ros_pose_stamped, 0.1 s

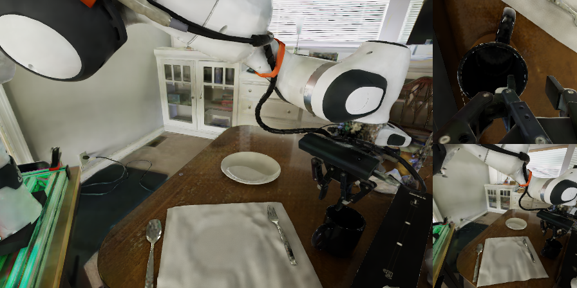R 708 -249 113, -2 3 -100, -20 98 3, 41. Camera 288 -525 473, 35 82 -45, 92 -39 0
pose: {position: {x: 0.7084, y: -0.2493, z: 0.1128}, orientation: {x: 0.102, y: -0.995, z: -0.016, w: 0.007}}
gripper: {position: 0.0406}

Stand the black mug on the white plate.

pose: {position: {x: 0.7055, y: -0.2524, z: 0.0943}, orientation: {x: 0.102, y: -0.995, z: -0.002, w: 0.001}}
gripper: {position: 0.0404}
